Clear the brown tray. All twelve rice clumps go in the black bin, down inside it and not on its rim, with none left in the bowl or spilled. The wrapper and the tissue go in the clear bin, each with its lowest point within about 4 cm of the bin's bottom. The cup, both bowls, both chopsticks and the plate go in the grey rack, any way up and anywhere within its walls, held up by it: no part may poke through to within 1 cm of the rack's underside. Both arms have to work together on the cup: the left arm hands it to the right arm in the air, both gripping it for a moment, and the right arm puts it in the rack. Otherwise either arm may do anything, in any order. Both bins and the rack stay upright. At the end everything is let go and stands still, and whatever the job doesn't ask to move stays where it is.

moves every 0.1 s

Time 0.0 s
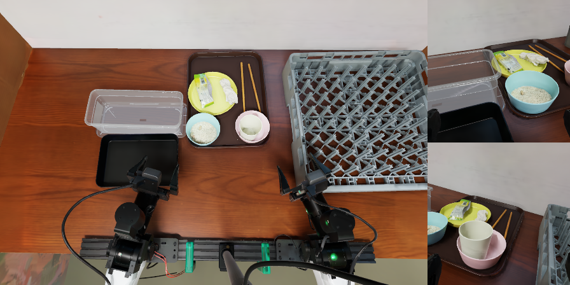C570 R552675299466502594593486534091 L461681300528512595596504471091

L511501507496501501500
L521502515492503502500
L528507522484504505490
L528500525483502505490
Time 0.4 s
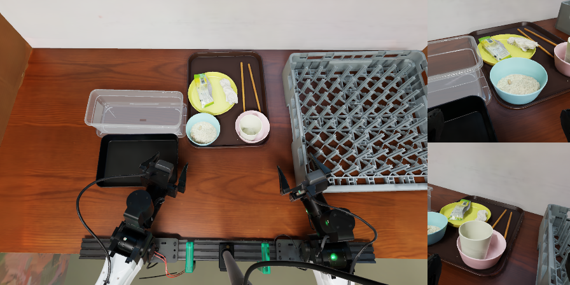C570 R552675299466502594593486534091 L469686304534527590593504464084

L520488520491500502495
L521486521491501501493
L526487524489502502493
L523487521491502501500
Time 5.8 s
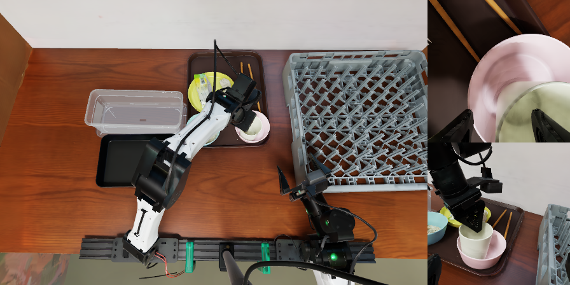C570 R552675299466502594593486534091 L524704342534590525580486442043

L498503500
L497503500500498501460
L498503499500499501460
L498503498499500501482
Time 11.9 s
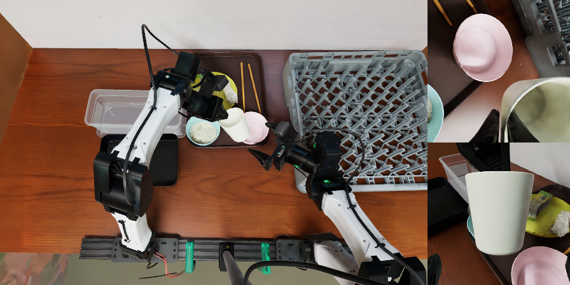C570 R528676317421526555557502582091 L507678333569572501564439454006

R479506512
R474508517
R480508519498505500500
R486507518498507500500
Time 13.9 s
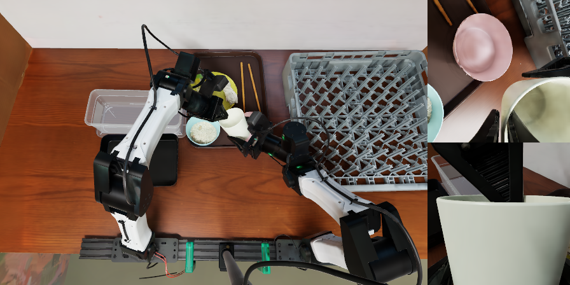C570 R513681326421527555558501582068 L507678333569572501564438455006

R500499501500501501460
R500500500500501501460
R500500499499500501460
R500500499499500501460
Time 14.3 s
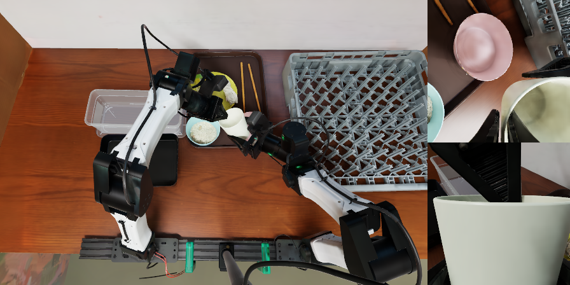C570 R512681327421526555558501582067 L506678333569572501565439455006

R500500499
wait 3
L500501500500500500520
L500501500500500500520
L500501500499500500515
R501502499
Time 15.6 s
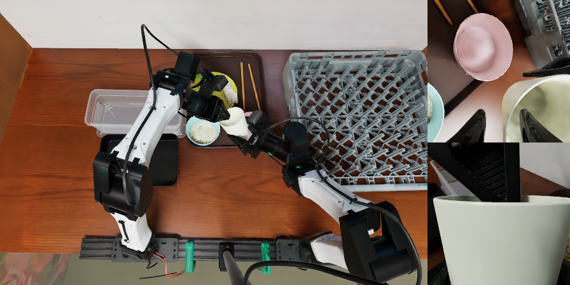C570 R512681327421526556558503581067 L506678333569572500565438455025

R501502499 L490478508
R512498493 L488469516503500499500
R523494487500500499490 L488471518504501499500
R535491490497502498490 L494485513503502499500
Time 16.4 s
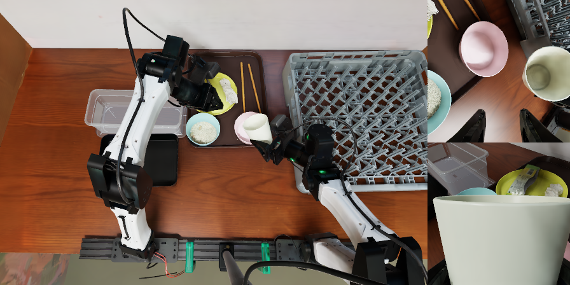C570 R532685323430540559568510573067 L501667336569573502566439456025

R539479509497505497490 L502503504
R528475510501503498490 L502502503
R528476511501503498490 L503504506502499501500
R532479510499504498490 L504507509503496502500
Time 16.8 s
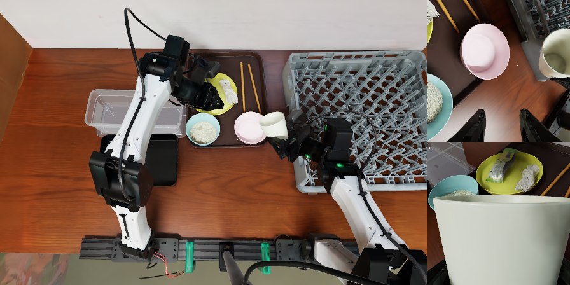C570 R544683324437549561574513566067 L502667338569572503565439454025

R539480512498505497490 L504512511502493504500
R529481511500503498490 L501515505499493505500
R529485512499503497490 L502518502498491508505
R533489511496504497490 L504518504500488509505
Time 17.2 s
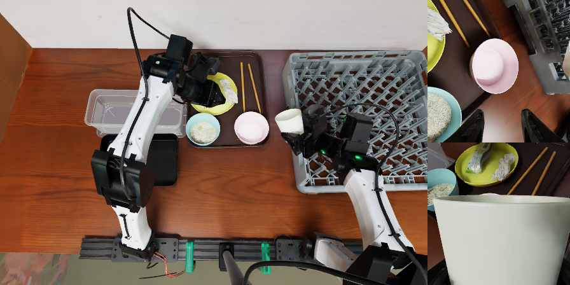C570 R556682325444556562580515559067 L503671343567573510569443455029

R541489514495506496490 L504519505500486510500
R533488514498505497490 L500513501500487509500
R534489514497506496490 L498508502501486509500
R538491513494507495490 L498507504503485509500
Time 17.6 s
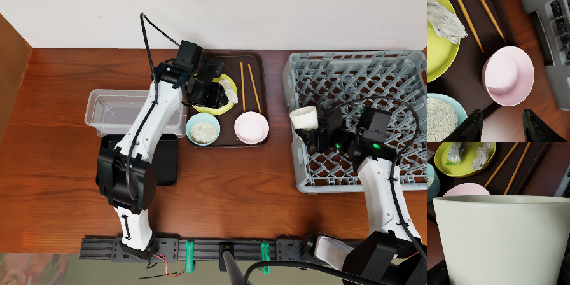C570 R567681327451563560584517551067 L505677346560578518577449462030

R546492515493509494490 L500507506504484510500
R537492514497507495490 L499506502503487509500
R538493513496507495490 L498507503503486509506
R540494512494507495490 L497507506504485509506
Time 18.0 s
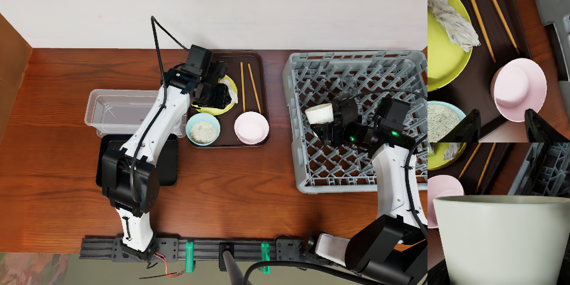C570 R579681330459570558589517542067 L507681349552581526584456469034

R547495514493509494490 L498509507505483510500
R538495512495507495490 L497507504504486508500
R538495511494507495490 L496509505503485509500
R541495511493508495490 L496510507504484509500
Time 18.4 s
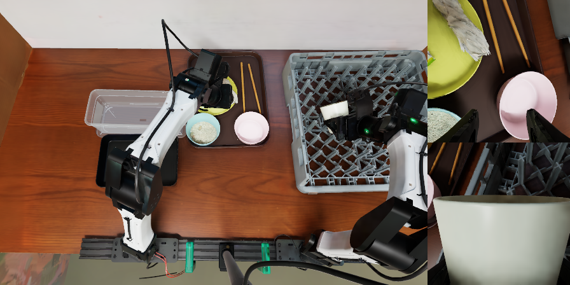C570 R590681332467578554593516534067 L508683351544583535590463476035

R549496514492510494490 L498513509505483510500
R540497511494508495490 L496515506503485509500
R540498510494508495490 L495520506502484510506
R542498509493509495490 L495524508502483511506
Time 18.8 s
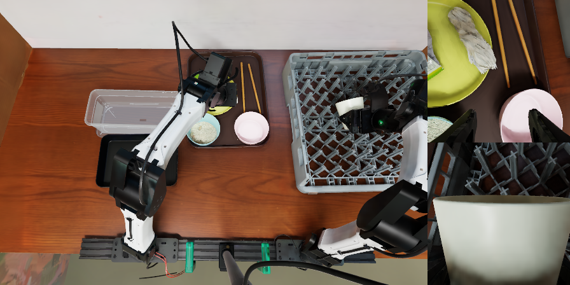C570 R603681335476584549596513524067 L510684354534583545594469484040

R548498512492511494490 L496526510503483512500
R539499509493509495490 L496521508503485510500
R540501509493509495490 L495516510504485509500
R543501509492510496490 L496512513506484509500
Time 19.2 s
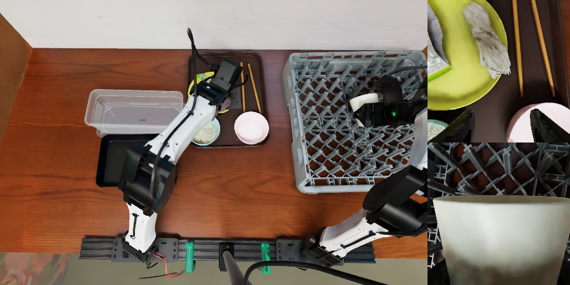C570 R615682337484589543598509516067 L510691356522585549597478494041

R550501510491512495490 L499512515507483510500
R541502507493511496490 L499508513506485508500
R540503507493511496490 L499507513507484508506
R542504507492512496490 L498506514508483509506
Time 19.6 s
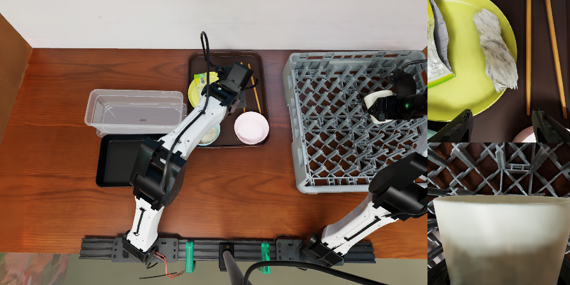C570 R627682340492593535600506507067 L512695360510584554599485505045

R546505509492512495490 L498508514508483510500
R539507506493511496490 L497508510507485508500
R532510504495509497490 L496508511507484509500
R526512503497507498490 L497506512508484509500
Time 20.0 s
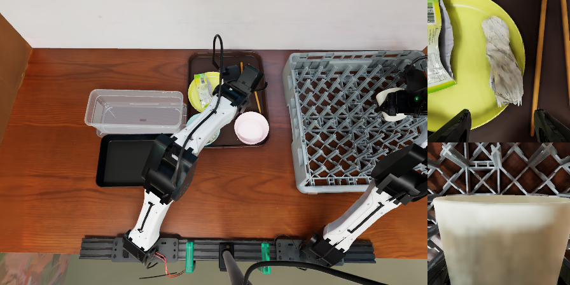C570 R637685342499596529600501500067 L513699364498582557599492515046

R523513502498506499490 L499506512508484509500
R519512500498506500490 L497506509507486508500
R513512499499505501490 L497504509507488507505
R508511499499504501490 L496501508507490506505
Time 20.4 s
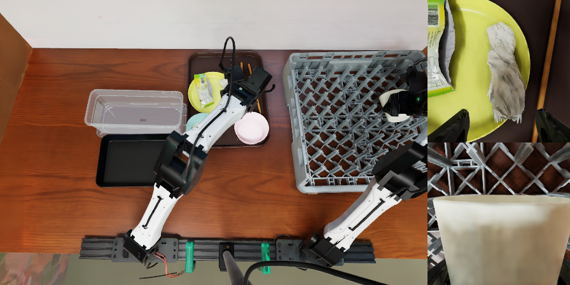C570 R641688343501596527600500498067 L513703367487580559597498524050

R506511499500504501490 L497501507507491505500
R504515497499504502490 L498502505506492505500
R503514496499504502490 L499503504505492505500
R503508497500504502490 L499503504505492505500
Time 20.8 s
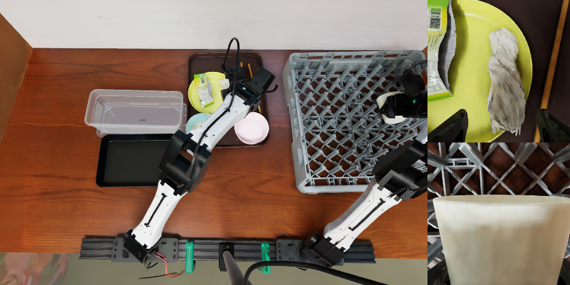C570 R642693344500596527600500498067 L514704368482578560596500529051

R504503497500504501490 L499501504505494504500
R503502496500504501490 L498499502504495503500
R503502495500504501490 L498497501504496503500
R503502495499504501490 L498497500504496503500
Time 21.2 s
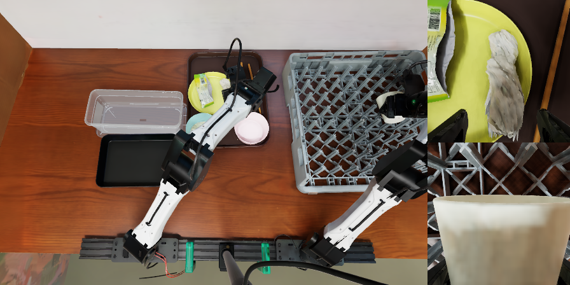C570 R642693344500596528600500498067 L514705369481577561595500531051

R503502495499504502490 L498498500504496503500
R504502495499504502490 L498499499503496503500
R503502496499504501490 L498499499503497503500
R503502496499503501490 L499499500502498502500
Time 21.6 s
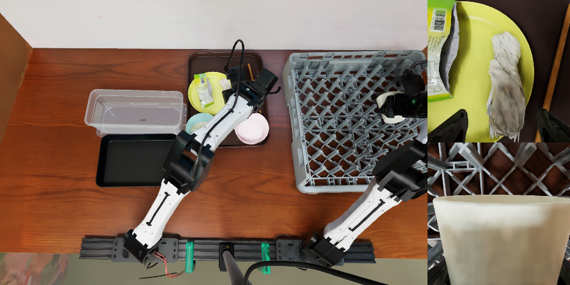C570 R642693344500596528600501497067 L514705369477575562594501533051

R503502496
R503502496
R504501496
R504501497
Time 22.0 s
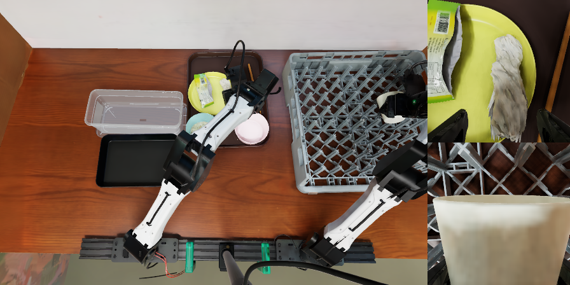C570 R642693344499596529600502496067 L513705369476574563594502534051

R504501498
R504501498
R504501498
R503501498
R503501498
R503501498
R503501498
R503501498
R503501498
R503501498499501499518
R503501499499500499518
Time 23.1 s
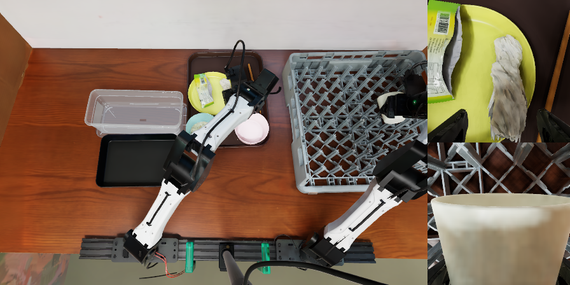C570 R643693342501596527600501494075 L513704369476574563594502534051

R502501499500500499516
R493499509503498501500
R490499511503497502500
R491499510503497502500
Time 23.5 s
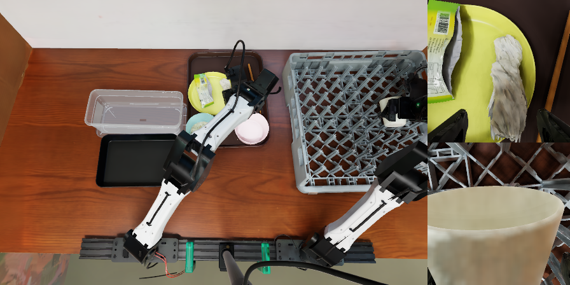C570 R645693340502597525600500492084 L513704369476574563594502534051

R492499509503497502500
R493499508503498502500
R494485502502498502500
R494471497
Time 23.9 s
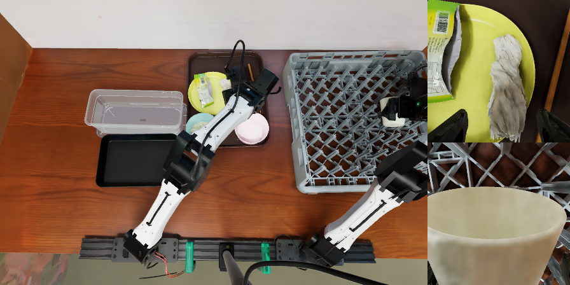C570 R644692340502597524600500493084 L513704369476574563594501534051

R495471497
R494466499505499500500
R488464495505498501500
R487464495505498501500
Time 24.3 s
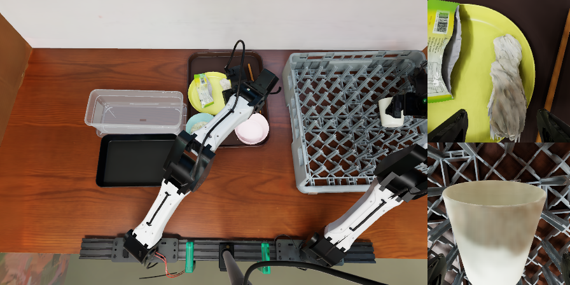C570 R643685339501597524600500493084 L513704369476574563594501534051

R477462496505498501494
R466459496506499502494
R454457495506498503500
R461464496505499503500
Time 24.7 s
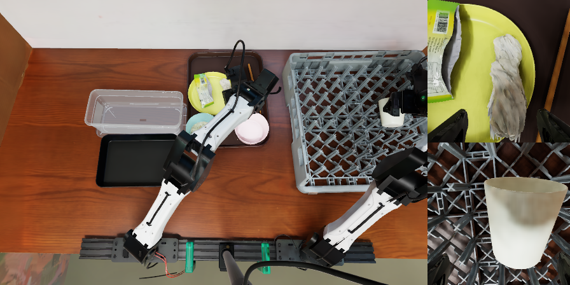C570 R635678338500597526600501495079 L513704369476574563594501534051

R461472496505500503495
R458482494504501504495
R450483493504500505500
R458480495505500504500
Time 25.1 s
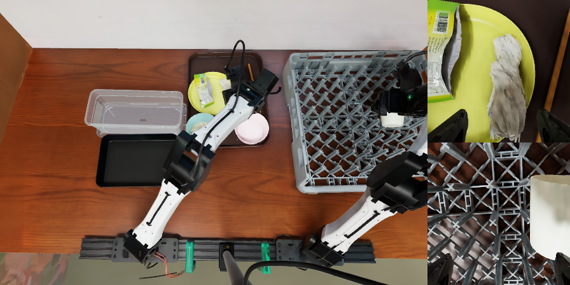C570 R624676338498596527600503495074 L513704369476574563594501534051

R458481495506500504495
R457485494506501504495
R449488492505501505500
R458487494505501504500
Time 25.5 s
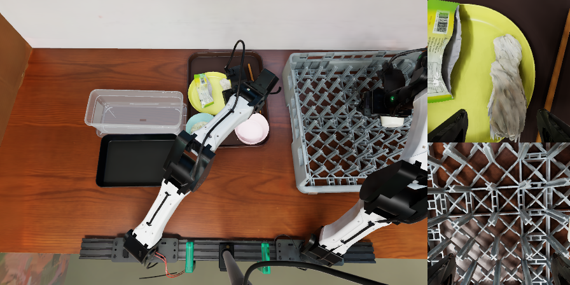C570 R611676337496595530600505496070 L513704369476574563594501534051

R459488494505501504494
R458492493505501505494
R451494492504501505500
R460492492504501505500
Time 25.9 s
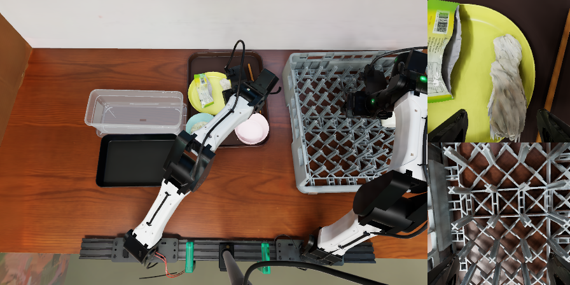C570 R599677337494595532600507497064 L513704369476574563594501534051

R461492492504501505495
R459495492505501505495
R452498492504501505500
R461496492503501504500
